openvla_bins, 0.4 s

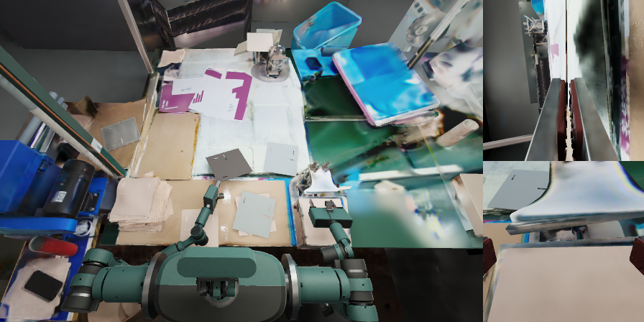R 364 190 1019, -1 -42 91, 100 3 3, 86. L -121 119 1180, 29 -71 64, -10 64 76, 2. Camera 1186, 2 -46 -89

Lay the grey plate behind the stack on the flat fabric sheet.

128 128 128 128 128 128 255 101 159 65 148 144 140 0
